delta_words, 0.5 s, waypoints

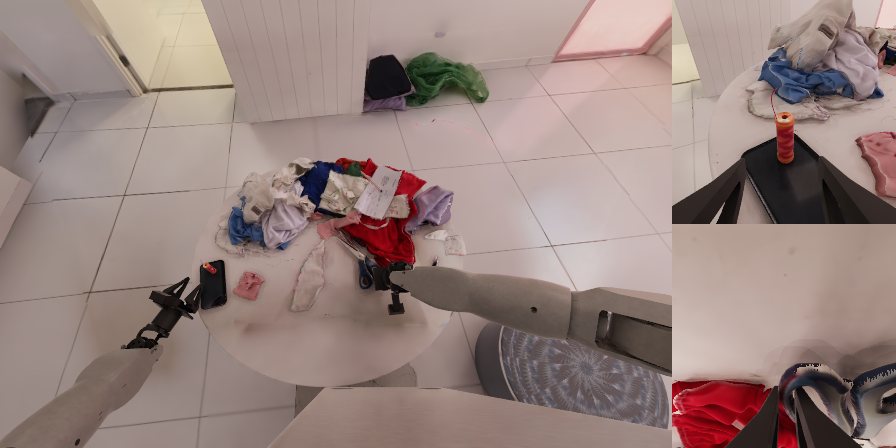R 145 865 260, -3 96 27, -100 0 -9, 11. L -460 823 235, 34 18 92, 94 1 -34, 51. Base. Head 0 62. Camera 894, -2 88 47, 100 2 0

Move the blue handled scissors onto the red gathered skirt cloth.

R right 22 up 31 near 20 tipaway 0 close 11 L tipaway 0 open 1 B500500500
